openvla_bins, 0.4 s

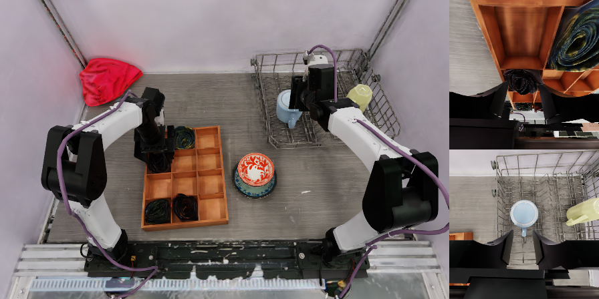R 243 -163 858, 0 -44 90, 100 -2 -1, 44. L -219 31 899, 2 44 90, 100 -10 2, 70. Camera 855, -2 -50 -87

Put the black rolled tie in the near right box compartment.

128 128 128 128 128 129 132 128 128 128 128 127 128 203
